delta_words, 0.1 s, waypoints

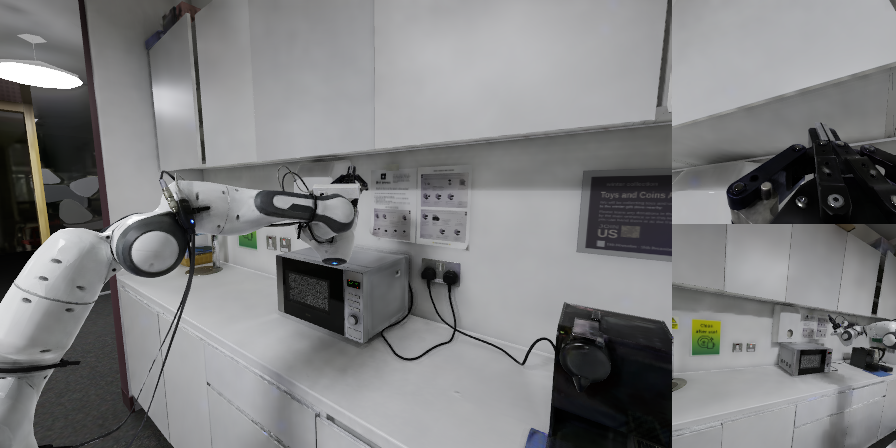R 54 -49 1027, 18 -77 62, 96 0 -27, 0. Camera 533, 0 13 99, 100 2 0

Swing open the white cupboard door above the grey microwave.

R right 3 up 16 away 12 tipaway 0 open 1
